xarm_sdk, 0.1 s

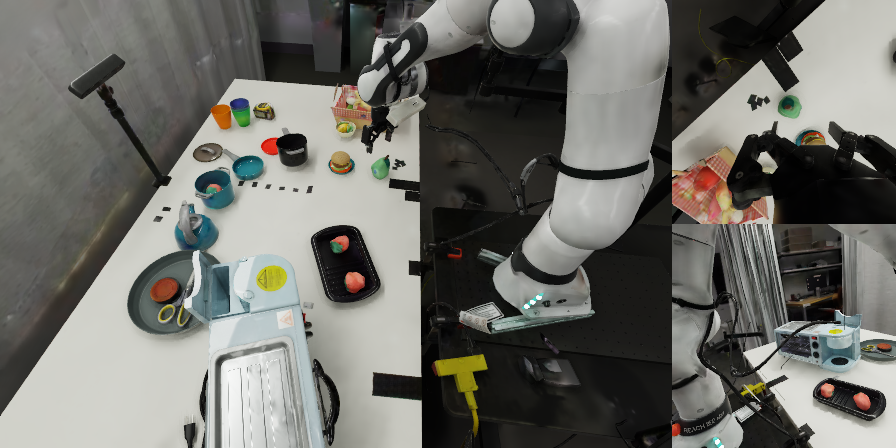R 382 -440 130, -2 3 -100, 63 77 1, 88. Camera 411 467 823, 8 -63 -78, -99 -13 0
arm.set_servo_cartesian([382.1, -440.4, 130.3, 179.5, -1.8, 140.8])
arm.set_gripper_position(848)

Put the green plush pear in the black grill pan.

arm.set_servo_cartesian([368.5, -439.5, 132.2, 180.4, 0.1, 141.8])
arm.set_gripper_position(846)
